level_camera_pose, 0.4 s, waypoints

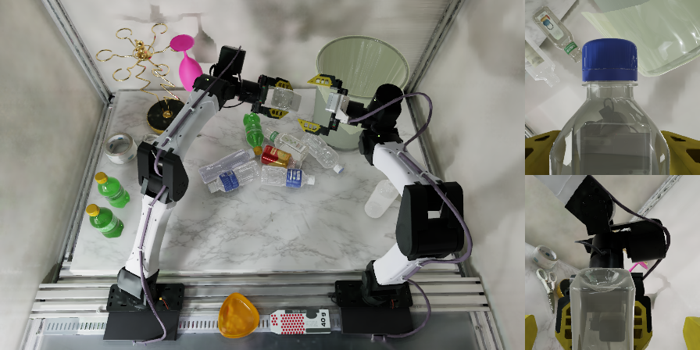R 103 609 560, -96 -5 28, 24 -66 71, 86. L 67 678 624, 96 28 -5, 23 -66 72, 50. Camera 951, 0 87 50, 100 1 0
R526652390404495528524434571086 L517670406596528495523434572050

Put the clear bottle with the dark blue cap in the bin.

R517657394404495527524434571087 L517670406596528495523434572008
